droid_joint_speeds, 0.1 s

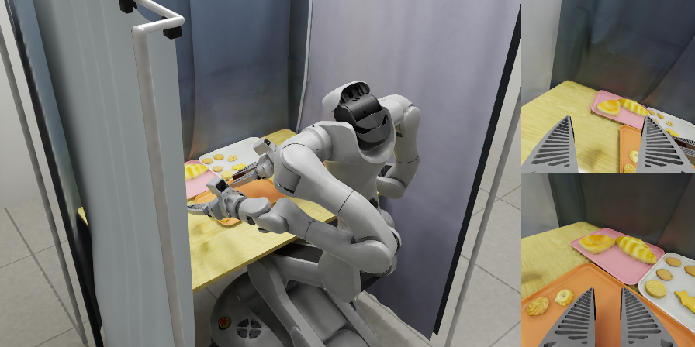R joints -78 -18 -19 -138 2 -66 22, 487 28 67, 60 56 -56, 68 -73 0, 45. L joints 140 -18 -10 -168 -17 31 -11, 360 264 184, 94 1 -34, 12 -94 31, 119. Camera -851 1013 1235, 64 -53 -56, -64 -77 0

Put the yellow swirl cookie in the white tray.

[-0.14, -0.15, -0.18, -0.20, -0.01, 0.06, 0.03, 0.63, 0.00, 0.00, 0.00, 0.00, 0.00, 0.00, 0.00, 0.01]
